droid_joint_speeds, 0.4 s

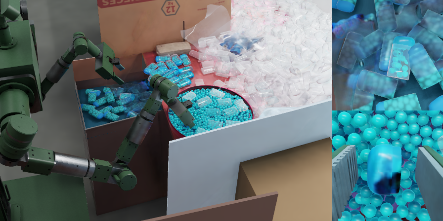R joints 149 -92 -112 -82 18 109 12, 603 -128 71, 46 13 -88, 28 -96 0, 41. L joints -85 -106 113 -141 29 105 14, 417 332 -21, 58 1 -82, -20 -97 -16, 82. Camera 173 -1547 1461, 17 72 -67, 97 -24 0

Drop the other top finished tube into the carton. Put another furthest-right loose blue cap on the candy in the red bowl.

[-0.02, -0.03, 0.05, 0.00, -0.06, 0.01, -0.05, 0.54, -0.17, 0.16, 0.03, -0.02, -0.19, 0.26, -0.06, 0.05]
